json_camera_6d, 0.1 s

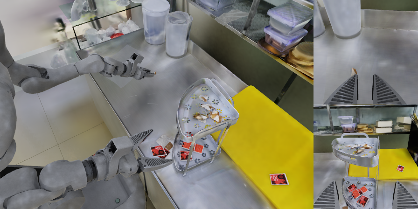R 11 141 743, 78 -14 61, 53 68 -51, 119. L -37 -189 1325, 57 -2 82, 68 58 -46, 32. Camera 983, 0 -63 -78
{"right": {"position": [0.011, 0.141, 0.743], "rotation": [0.341, -0.720, -0.605, 0.527, 0.679, -0.511], "gripper": 0.119}, "left": {"position": [-0.037, -0.189, 1.325], "rotation": [0.463, -0.817, -0.344, 0.676, 0.576, -0.459], "gripper": 0.032}}

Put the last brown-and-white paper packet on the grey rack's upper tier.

{"right": {"position": [0.011, 0.141, 0.743], "rotation": [0.341, -0.720, -0.605, 0.527, 0.679, -0.511], "gripper": 0.119}, "left": {"position": [-0.040, -0.197, 1.368], "rotation": [0.414, -0.863, -0.291, 0.762, 0.503, -0.408], "gripper": 0.032}}
